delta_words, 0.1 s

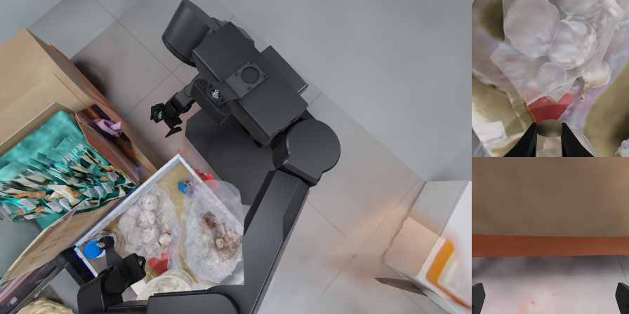R -337 992 286, -69 56 -46, -63 -16 76, 99. L -278 704 -201, 9 99 7, 87 -11 49, 19. Base. Camera 801, 0 99 15, 100 0 0

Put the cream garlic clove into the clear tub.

R right 0 tipaway 0 L left 4 up 35 away 4 tipnear 1 ccw 1 tipleft 1 close 5 B500500500
